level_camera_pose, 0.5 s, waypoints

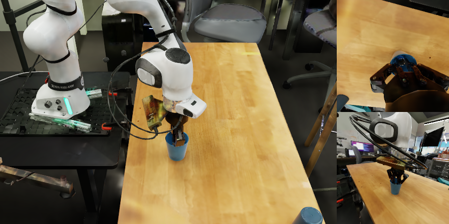R 28 826 831, 1 100 0, -18 0 98, 27. Camera 883, 0 64 77, 100 0 0
R507707458501600500482500598027

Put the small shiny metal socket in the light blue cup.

R507707458501600500482500598042
